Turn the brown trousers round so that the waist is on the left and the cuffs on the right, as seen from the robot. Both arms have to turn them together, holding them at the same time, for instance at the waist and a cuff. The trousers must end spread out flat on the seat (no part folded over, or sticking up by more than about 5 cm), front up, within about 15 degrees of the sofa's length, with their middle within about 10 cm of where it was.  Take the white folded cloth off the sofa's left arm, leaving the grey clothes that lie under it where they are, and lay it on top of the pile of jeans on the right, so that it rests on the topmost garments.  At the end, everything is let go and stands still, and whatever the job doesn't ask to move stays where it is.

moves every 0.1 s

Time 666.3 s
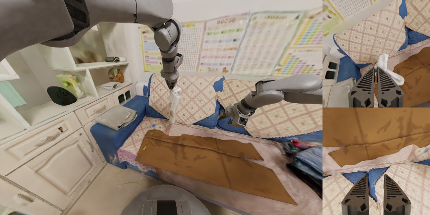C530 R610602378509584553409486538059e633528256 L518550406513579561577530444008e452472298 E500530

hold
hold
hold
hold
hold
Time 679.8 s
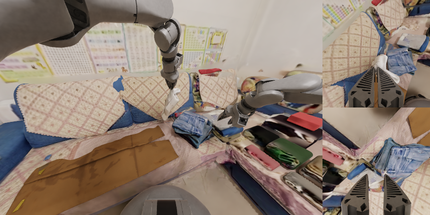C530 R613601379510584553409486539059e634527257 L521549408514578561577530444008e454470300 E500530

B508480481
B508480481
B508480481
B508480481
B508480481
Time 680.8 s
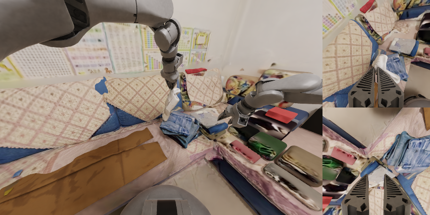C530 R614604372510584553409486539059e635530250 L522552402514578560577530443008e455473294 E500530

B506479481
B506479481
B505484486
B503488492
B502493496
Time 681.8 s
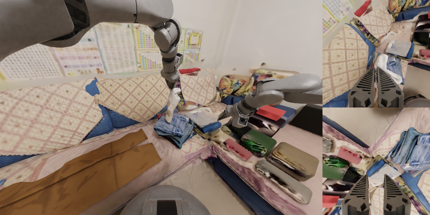C530 R609603382509584553408486538059e632529260 L516551410513578561578530445008e451473301 E500530

hold
hold
hold
hold
hold
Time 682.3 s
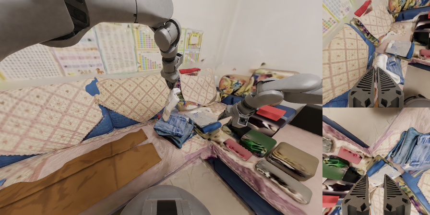C530 R609603382509584553408486538059e632529260 L516551410513578561578530445008e451473301 E500530

hold
hold
hold
hold
hold
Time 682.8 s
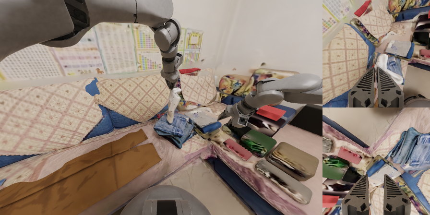C530 R609603382509584553408486538059e632529260 L516551410513578561578530445008e451473301 E500530

hold
hold
hold
hold
hold
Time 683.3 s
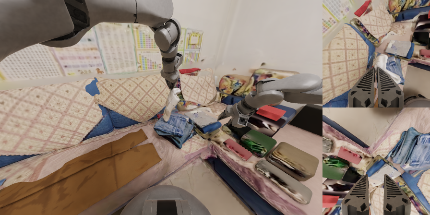C530 R609603382509584553408486538059e632529260 L516551410513578561578530445008e451473301 E500530

hold
hold
hold
hold
hold
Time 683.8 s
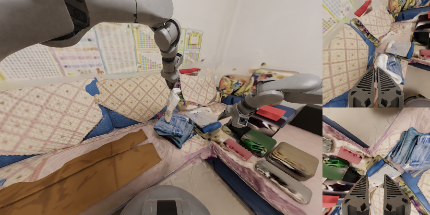C530 R609603382509584553408486538059e632529260 L516551410513578561578530445008e451473301 E500530

hold
hold
hold
hold
hold
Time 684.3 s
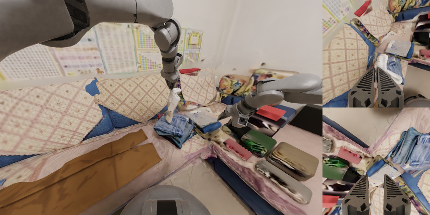C530 R609603382509584553408486538059e632529260 L516551410513578561578530445008e452473301 E500530

hold
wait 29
L497505512
L494509524
L493520531
L494529533500501501493
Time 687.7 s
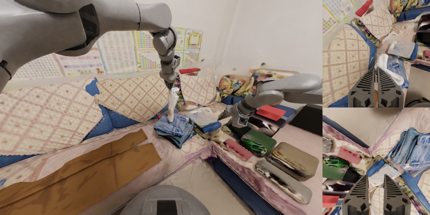C530 R609603382509584553408486538059e632529260 L514555420513578561578531445008e454477304 E500530

L498542520499501500493
L505548507
L506552498498500498493
L507553493497500497493
L512554484496500497493
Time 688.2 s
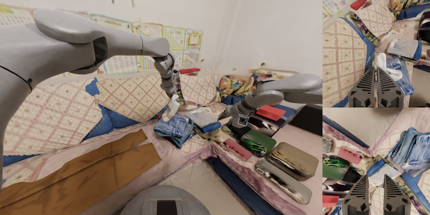C530 R609603382509584553408486538059e632529260 L517576423516578561578528444008e453487311 E500530

L517552479495500498493e490526516
L525543478496500497493e495526514
L525543477496500497493
L528541476497500497493
L530538477497500497493
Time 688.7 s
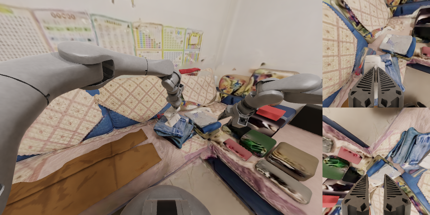C530 R609603382509584553408486538059e632529260 L529596413520580557580521443008e452498317 E500530

L531539476497501497493
L530539476497501496493
L528540477496500496493e505529509
L526540478496500496493e506531508
L521538482496500496493
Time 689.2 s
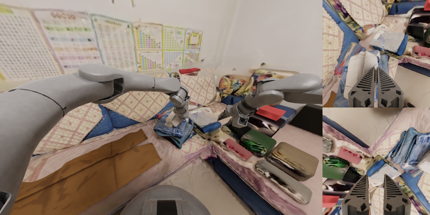C530 R609603382509584553408486538059e632529260 L542611404525581553581513442008e455509320 E500530

L518532484496500496493
L514526488496500496493
L512522490496500496493
L506513495498500498493
L502506498
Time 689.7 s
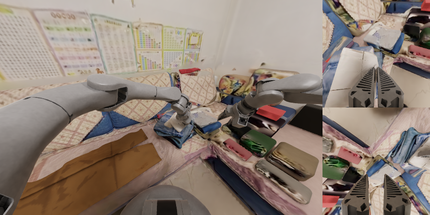C530 R609603382509584553408486538059e632529260 L549622399530582549581505442008e456516321 E500530

L500503499
L500502499
L500502499
L500502499
L500502499
L500502500
hold
Le497504501
Le497504501
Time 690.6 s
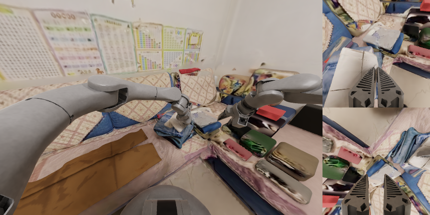C530 R609603382509584553408486538059e632529260 L549623399531582549581505441008e456516322 E500530

L498502500
L497501500
L497501500
L498501501
L498500501
L498500501
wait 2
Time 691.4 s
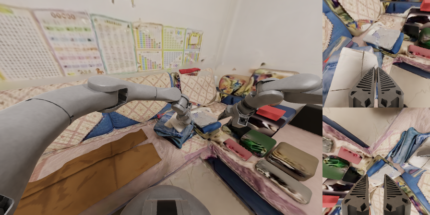C530 R609603382509584553408486538059e632529260 L549623399530582549581505442008e456516321 E500530

L495488502501500501493
L492476504502500502493
L489461508502500503493
L487453511503500504493
L484447515504500504493
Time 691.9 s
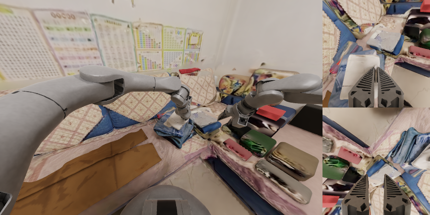C530 R609603382509584553408486538059e632529260 L545609401527582551580510441008e454508320 E500530

L482446516504500504493e493476494
L479446518505499505493e494476493
L477450518504499505493
L477450519504500505493
L477449520505500505493
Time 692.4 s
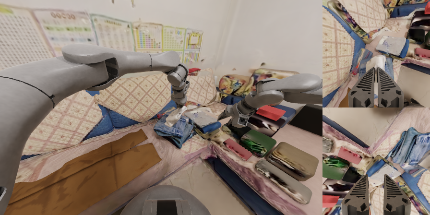C530 R609603382509584553408486538059e632529260 L534585408519581556579521442008e453496316 E500530

L476450521505500505493
L474451522505500505493
L472454523505500505493
L471455523505500505493
L468459525505500506493
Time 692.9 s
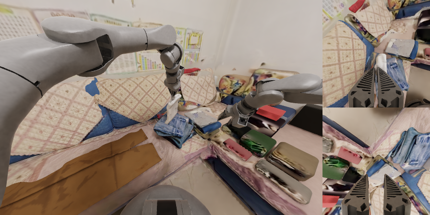C530 R609603382509584553408486538059e632529260 L519564419512578562576533444008e454487311 E500530

L466463526505500506493
L465474526505500506493
L464484527505499505493
L468492524504499504493
L473494521503499503493
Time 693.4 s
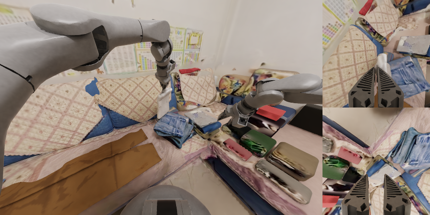C530 R609603382509584553408486538059e632529260 L502557431504574567572544447008e454484309 E500530

L480495516
L483495514502500501493
L490495509
L497496504e502496497
L500496502e503496497
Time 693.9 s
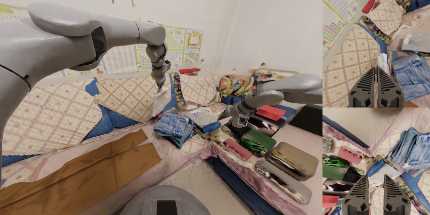C530 R609603382509584553408486538059e632529260 L496557436502573568572546448008e454484309 E500530

L504494501
L504496500
L503497500
hold
hold
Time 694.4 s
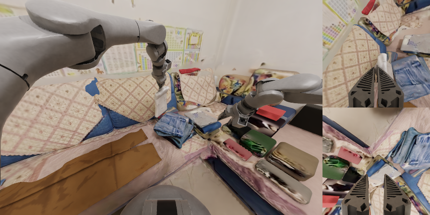C530 R609603382509584553408486538059e632529260 L497556435503573568572546448008e454483309 E500530

hold
hold
hold
hold
hold
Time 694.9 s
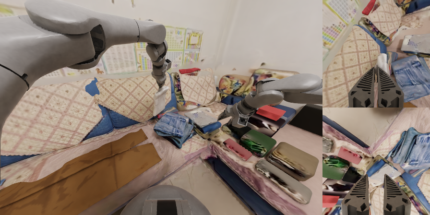C530 R609603382509584553408486538059e632529260 L497555436503573569572546448008e454483309 E500530

hold
hold
hold
hold
hold
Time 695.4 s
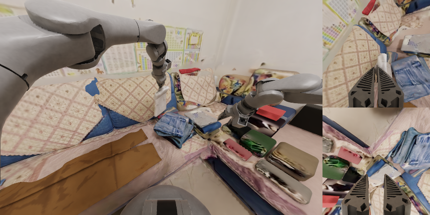C530 R609603382509584553408486538059e632529260 L497555436503573569572546448008e454483309 E500530

hold
hold
hold
hold
hold
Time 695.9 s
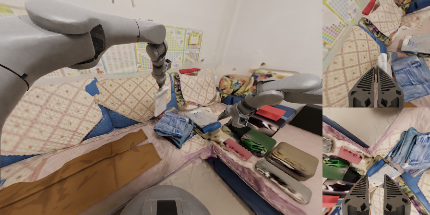C530 R609603382509584553408486538059e632529260 L497555436503573569572546448008e454483309 E500530

hold
hold
hold
hold
hold
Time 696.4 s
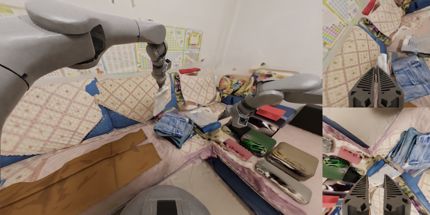C530 R609603382509584553408486538059e632529260 L497555436503573569572546448008e454483309 E500530

hold
hold
hold
hold
hold
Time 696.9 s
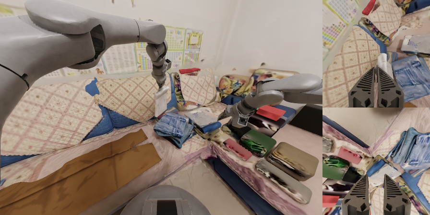C530 R609603382509584553408486538059e632529260 L497555436503573569572546448008e454483309 E500530

hold
hold
hold
hold
hold
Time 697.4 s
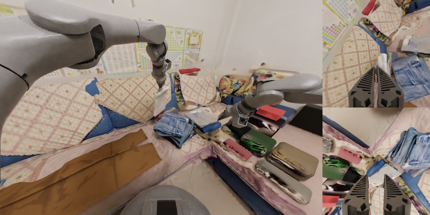C530 R609603382509584553408486538059e632529260 L497555436503573569572546448008e454483309 E500530

hold
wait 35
L510506493
L520511486499500499493
L530518479498500498493
L534521476498500498493
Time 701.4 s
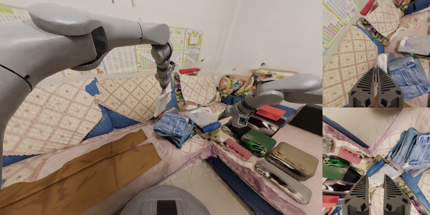C530 R609603382509584553408486538059e632529260 L505559430504573568573544448008e454484309 E500530

L538525473497501497493
L538525473497501497493
L537526474497501497493
L537528474497501497493
L536531474497501496493
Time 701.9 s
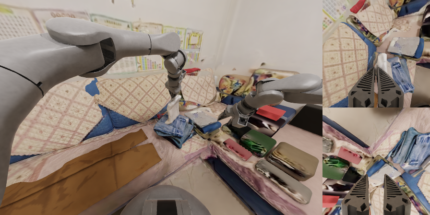C530 R609603382509584553408486538059e632529260 L523571417508576565575538446008e456488312 E500530

L535533475497501496493
L533536476497500496493
L532538476497500496493
L530541477496501497493
L528544478496501497493e512517505
